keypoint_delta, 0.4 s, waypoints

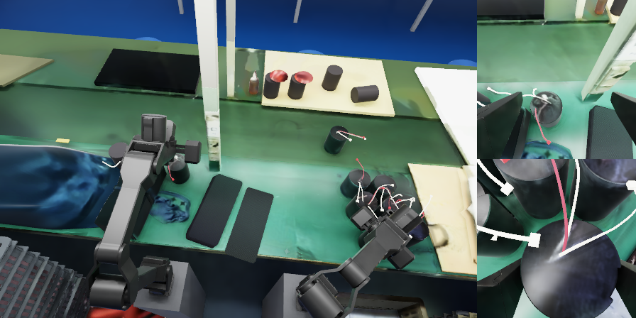R 464 854 276, 42 86 30, 58 1 -82, 72. L -178 673 493, 9 68 73, 99 0 -12, 86. Camera 934, 2 83 55, 100 -2 0

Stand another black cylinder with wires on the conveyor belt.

R442462506489501488478501549 L500500500500500500500500500
